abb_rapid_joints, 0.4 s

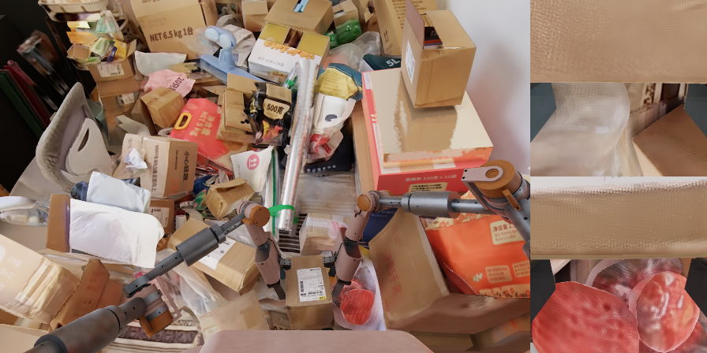R joints -7 87 -44 -54 142 60 -56, 419 -158 125, -38 22 -90, 92 -5 -39, 78. L joints -129 -102 145 -56 -57 87 38, 420 0 106, -39 -35 -85, -92 4 40, 78. Camera 8 24 1074, 67 3 -74, 1 -100 -2
T_ROB_R: MoveAbsJ [-7.5,87.5,-44.4,-53.7,142.5,60.5,-55.7], vmax, fine, tool0;
T_ROB_R: g_MoveTo 78.0;
T_ROB_L: MoveAbsJ [-129.0,-101.6,144.9,-56.3,-56.7,87.2,37.9], vmax, fine, tool0;
T_ROB_L: g_MoveTo 78.0;

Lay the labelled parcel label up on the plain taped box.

T_ROB_R: MoveAbsJ [-8.2,88.9,-44.0,-52.3,142.4,60.8,-55.2], vmax, fine, tool0;
T_ROB_L: MoveAbsJ [-129.5,-103.1,144.7,-53.9,-56.4,86.2,38.3], vmax, fine, tool0;
